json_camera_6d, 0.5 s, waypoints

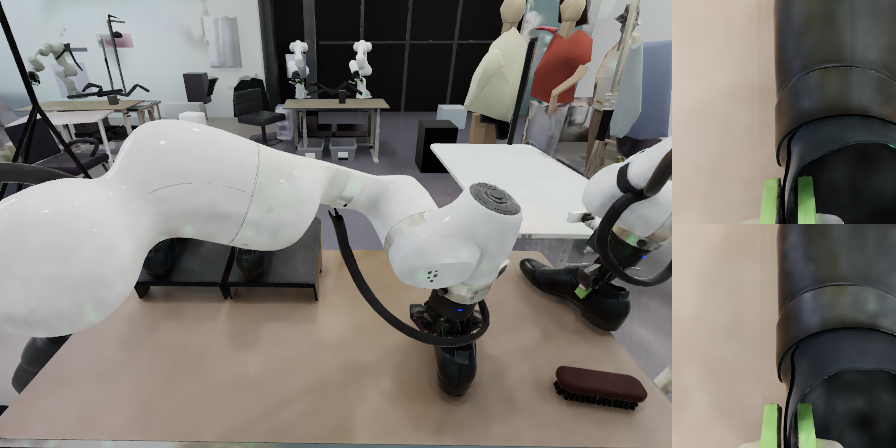R 558 150 820, -15 76 63, 93 -11 35, 6. L 193 218 701, -4 74 68, 99 10 -4, 7. Camera 601, 0 -88 -47
{"right": {"position": [0.558, 0.150, 0.820], "rotation": [-0.334, -0.640, 0.692, 0.931, -0.107, 0.350], "gripper": 0.006}, "left": {"position": [0.193, 0.218, 0.701], "rotation": [0.097, -0.670, 0.736, 0.994, 0.096, -0.044], "gripper": 0.007}}

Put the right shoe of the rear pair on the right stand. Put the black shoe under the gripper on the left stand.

{"right": {"position": [0.451, 0.078, 0.787], "rotation": [-0.338, -0.641, 0.689, 0.930, -0.116, 0.348], "gripper": 0.000}, "left": {"position": [0.111, 0.131, 0.675], "rotation": [0.092, -0.670, 0.737, 0.995, 0.092, -0.041], "gripper": 0.000}}
